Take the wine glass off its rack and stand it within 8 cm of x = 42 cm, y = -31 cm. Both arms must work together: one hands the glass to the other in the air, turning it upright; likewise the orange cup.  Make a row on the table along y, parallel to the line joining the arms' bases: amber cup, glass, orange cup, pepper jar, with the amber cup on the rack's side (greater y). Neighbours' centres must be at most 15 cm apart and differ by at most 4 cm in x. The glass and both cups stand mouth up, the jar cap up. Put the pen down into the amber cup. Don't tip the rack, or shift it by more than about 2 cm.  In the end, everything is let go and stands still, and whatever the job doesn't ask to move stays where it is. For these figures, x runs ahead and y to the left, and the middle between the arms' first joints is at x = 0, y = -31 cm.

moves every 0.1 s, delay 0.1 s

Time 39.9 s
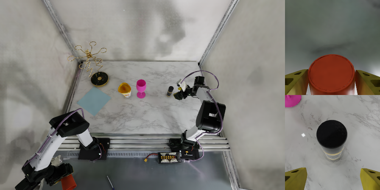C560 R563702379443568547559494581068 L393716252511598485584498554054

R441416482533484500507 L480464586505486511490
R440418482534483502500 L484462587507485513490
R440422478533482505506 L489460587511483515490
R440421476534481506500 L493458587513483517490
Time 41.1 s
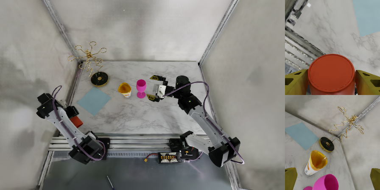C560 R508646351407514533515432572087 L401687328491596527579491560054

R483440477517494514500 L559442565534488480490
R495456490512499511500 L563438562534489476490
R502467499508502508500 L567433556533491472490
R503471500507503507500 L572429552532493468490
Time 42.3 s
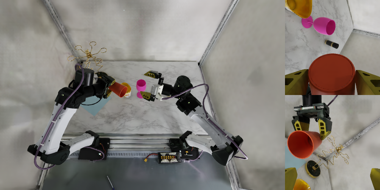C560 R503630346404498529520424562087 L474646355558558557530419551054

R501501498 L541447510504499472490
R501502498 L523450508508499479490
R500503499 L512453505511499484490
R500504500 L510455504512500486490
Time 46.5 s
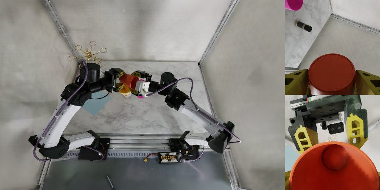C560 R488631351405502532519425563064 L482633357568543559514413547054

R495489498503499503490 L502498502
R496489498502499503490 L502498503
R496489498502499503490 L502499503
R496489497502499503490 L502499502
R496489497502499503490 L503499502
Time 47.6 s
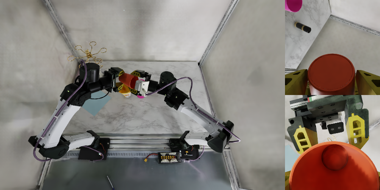C560 R486630350405502530518425563064 L482632358568541561511412546078

R501490501502500503490 L501502499
R503497503500501501490 L491501484497504502500
R503505504498502498490 L483498470497507503500
R514522511491506490490 L480486455502513506500
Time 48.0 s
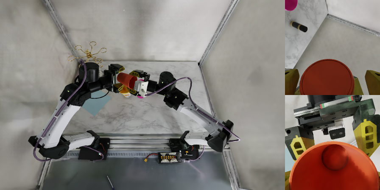C560 R486629349404500530519424562064 L482630357569539561510412546079

R525536518485510484490 L479476441509519509500
R539556525477515476490 L495485431513530515494
R550571531471519470490 L509503428514538521494
R557581530468521467490 L520534427508544529492
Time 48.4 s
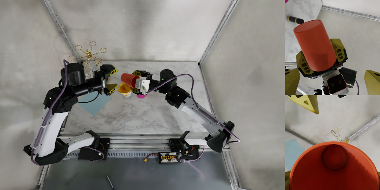C560 R495639357411522540516433573064 L479619339580535549526406524073

R559586526467520466490 L523554427504547534500
R559593523465519466490 L516568427502547536494
R561597520463519466490 L511578430501546538500
R562594517463518468490 L503581430501546539493
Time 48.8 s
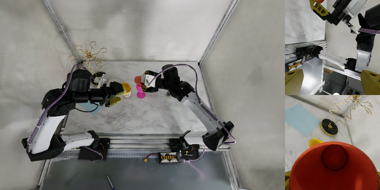C560 R510661369431557544517454587064 L487632317582555514556417496065

R561588515463516470490 L496582430502546539495
R556586516464514474490 L488580435505545538493
R552585516465512476490 L482577438507546536495
R545584520469510480490 L477573442508547534493
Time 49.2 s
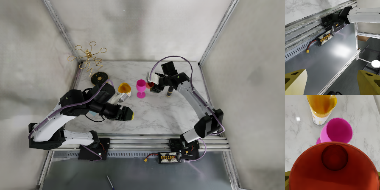C560 R523681379451580534524475594064 L490650299564575487568436466058

R539580524472508484490 L473567444510548532500
R532573522479506488490 L470564447511549530494
R527568517483505491490 L468562449511549528500
R521559500487502494490 L466560452512550526494
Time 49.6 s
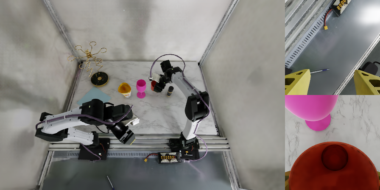C560 R531707390464591518531493595064 L487669278532590470550458424049

R515552491490500496490 L466557454512550525495
R513543484491499497490 L466556456513551524493
R513540480490499496490 L466556458513551522495
R512533481490499496490 L465556458513552520493
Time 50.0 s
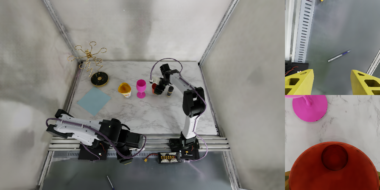C560 R532716391465592516531495595064 L482685260501596473509473404041

R512528480490499497490 L467555459512553518495
R512522481491500497526 L469555459512553515494
R512519480490500497526 L470557459512553513500
R512517480490500497523 L467557460511553511493
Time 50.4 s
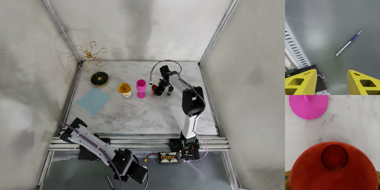C560 R532718391465592517531495595088 L477700244484598486465481408034

R512517480490500497500 L464557462511553510495
R517505476489499496500 L463550472511547509495
R522493472488499496500 L463542480511541509500
R526478471488499496500 L473525497509527508500
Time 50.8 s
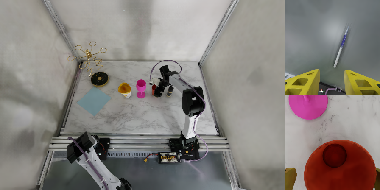C560 R533718391465592516531495595089 L468717229478598502426485435027

R529463471489499497500 L481511509508516508500
R530455460491499498500 L488502516507508507500
R531452446491499498500 L488500518508504507500
R531455430490499498500 L488500518508503507500
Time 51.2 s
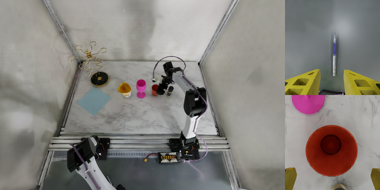C560 R539706389466593517532494595089 L467720226479598504419485444027

R530462422489498498500 L487500519508503508500
R529475423487499498500 L487499519508502508500
R526484428487499498500 L487499518508501508500
R520496444486499498500 L487498517508500507500
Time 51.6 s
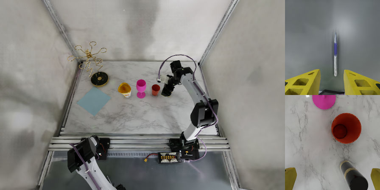C560 R545690375466592521532491594089 L466720228477597507418485445027

R514505455486499498500 L488497514507500506500
R511510464486499498500 L490497511505500505500
R509511468487499498500 L493497508504500503500
R509510469488499499500 L496498504
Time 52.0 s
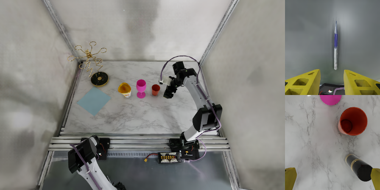C560 R546689373466592519532492594089 L464720230474596511418484445027

R509510469488499499500 L498499502
R508507472489499499500
R505502478492499500500
R502500484494499500500
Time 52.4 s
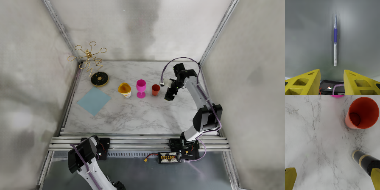C560 R548691368468594512531498595089 L464720231473595512418484445027

R501501488496500500500
R500502493497500500500
R500501497
hold
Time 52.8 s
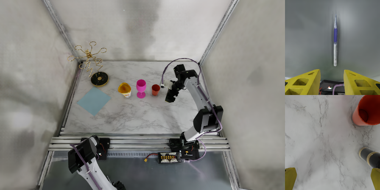C560 R548692365468594509531501595089 L464720231473595512418484445027

hold
R499500502
R499500502
R499500502
R499500502
R500500502
R500500502
R500500502
R500500502
R500500502
R500500502
R500500502
L504512487497498498500
R500500502 L507524476495497496500
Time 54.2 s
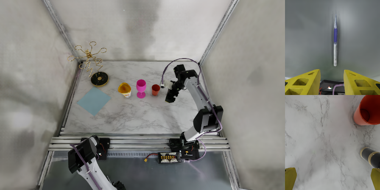C560 R548692365467594509531502595089 L464721230473596512419484444027

L506535476496497497500
L501540480498498499500
L497535488499499501500
L494530495
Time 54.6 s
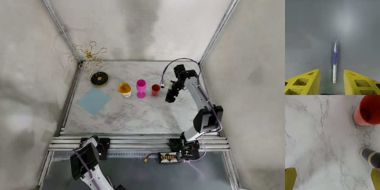C560 R548692365467594509531502595089 L465731226474596512419485443027

L494521497500500502500
L494515497
L495511497
L495507497
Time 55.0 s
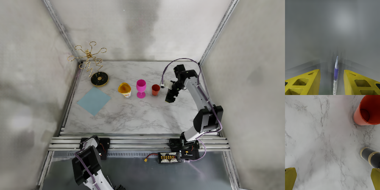C560 R548692365467594509531502595089 L465734226474596513419485443027

L495507498499500501473
L495507498499500501473
L495508498499500501491
L495508498
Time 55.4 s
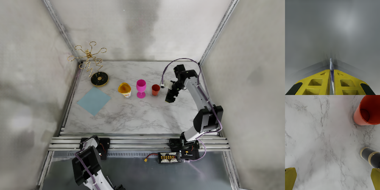C560 R548692365467594509531502595089 L465734226474596512419486443003

L495509498
L495509498
L496510498
L496510498
L494496503500500502498
L493482508
L495469510
L496457511499500501498
L497458509
L498464506
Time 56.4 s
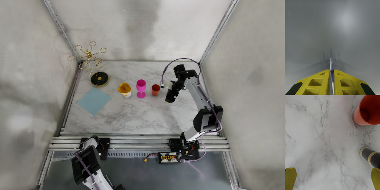C560 R548692365467594509531502595089 L464729226474596512419486442003

L498475506
L497481507
L498482506
L498482505
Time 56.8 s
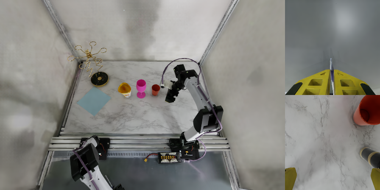C560 R548692365467594509531501595089 L464727227473595513420485442003

L499484504
L500488502
L500494501
hold
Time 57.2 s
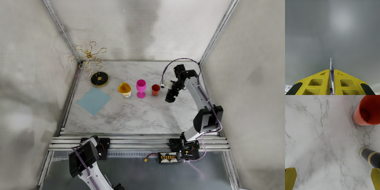C560 R548692365467594509531501595089 L464723228473596512420485443003

hold
hold
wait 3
L504495522505494501498
L507489543510487501498
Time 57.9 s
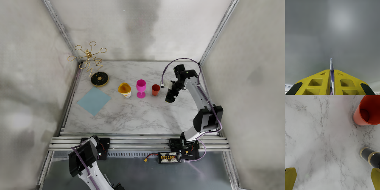C560 R548692365467594509531502595089 L464722230472595512421484441003

L510481570515479501498
L509476588519473501498
L508474596521470499498
L506475598522469498498
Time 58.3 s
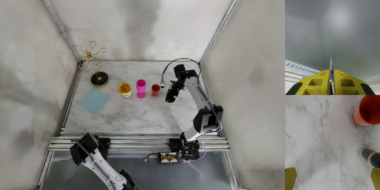C560 R548692365467594509531502595089 L470715249469594512439490422003

L503477599523468496498
L501478598523467495498
L501479598523465491498
L502479597523464488498
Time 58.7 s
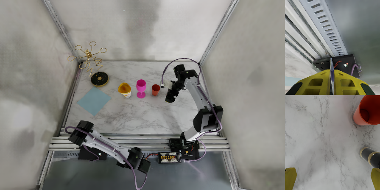C560 R548692365467594509531502595089 L475707282471595515478509403003

L503479596524463484498
L504478596525462481498
L504477596526461479498
L508475597527461475498
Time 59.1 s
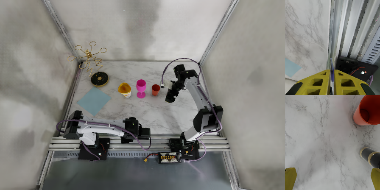C560 R548692365467594509531502595089 L475700307478595520518524405003

L513471598530461471498
L517466600532462468498
L517461602534462466498
L515457605536462466498
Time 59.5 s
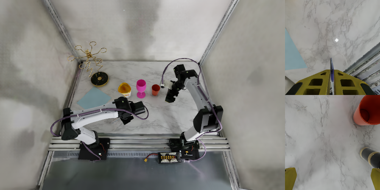C560 R548692365467594509531502595089 L475692338490592537565534432003

L513453606537463466498
L512450607538464465498
L510447607538466465498
L509446608538467466498
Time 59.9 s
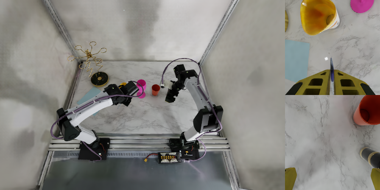C560 R548692365467594509531502595089 L474682363498582557590527465003

L506448607537469468498
L503451605536471470498
L502472584530477476498
L502489565525482481498
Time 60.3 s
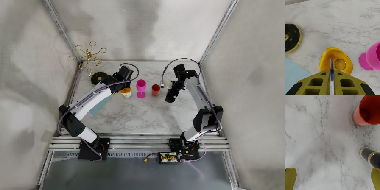C560 R548692365467594509531502595089 L472673390497567575599509495003

L506507542519488487498
L507522529514491491498
L508529522512493493498
L508529520511494494498
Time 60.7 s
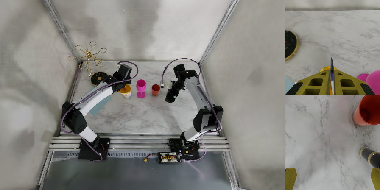C560 R548692365467594509531502595089 L473682396497562578600503501003

L508527519512494494498
L508526519512494494498
L507529517511494494498
L507531516509495495498
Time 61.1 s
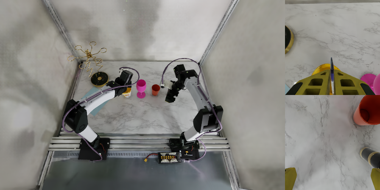C560 R548692365467594509531502595089 L473694396497562579600503502003

L506529513508495496498
L505527512508495496498
L504519511508495496498
L504513511508495496498
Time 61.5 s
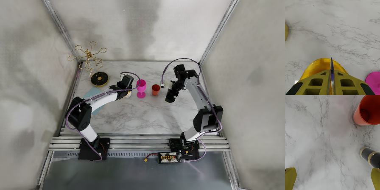C560 R548692365467594509531502595089 L473703396496563577600505502003

L504504512509495496520
L504499512509495496520
L504498511508495496514
L503499510508495496500
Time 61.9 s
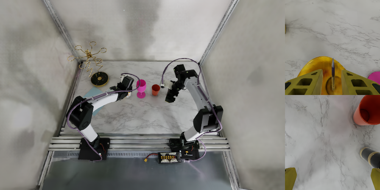C560 R548692365467594509531502595089 L473704396496563578600504502022

L503498510508495496500
L503498510508495497500
L501488506507494498500
L499478500506494499500
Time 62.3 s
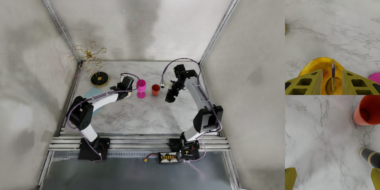C560 R548692365467594509531502595089 L472704397494562578600504504022

L501467486505495498500
L504458474505497498500
L499447463506498497500
L492441457507498496500
